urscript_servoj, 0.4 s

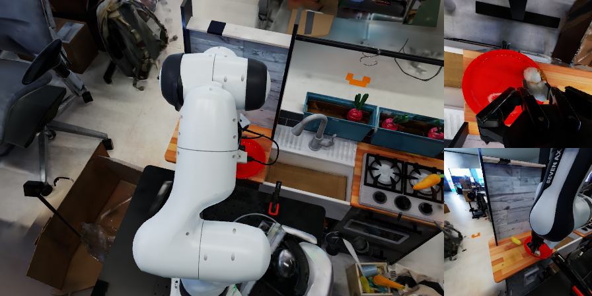R joints 13 51 -1 -124 5 176 -6, 484 94 45, 1 1 -100, -22 98 0, 33. Camera -185 -96 1265, 50 15 -85, 29 -96 0
servoj([0.2254, 0.8973, -0.0215, -2.1706, 0.0927, 3.0799, -0.1079])
rq_move(160)

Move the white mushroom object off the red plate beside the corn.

servoj([0.3473, 0.8191, -0.0489, -2.0895, 0.1012, 2.9037, -0.0135])
rq_move(254)
